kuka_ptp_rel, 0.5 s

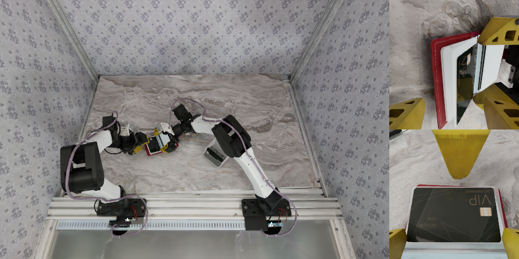R joints 42 143 99 -10 -61 -50, 301 171 22, -38 84 -39, 91 41 0, 85. L joints 8 88 41 -31 42 -19, 275 237 44, 26 -62 -74, 30 -68 67, 50. Camera -167 -1 955, 50 0 -87, 0 -100 0

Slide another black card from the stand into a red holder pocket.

R: PTP_REL {A1 -0.01, A2 0.07, A3 -0.29, A4 1.06, A5 -0.04, A6 0.63}
R: GRIP(81.7)
L: PTP_REL {A1 -0.08, A2 -0.03, A3 -0.06, A4 0.28, A5 -0.06, A6 -0.11}
L: GRIP(50.0)
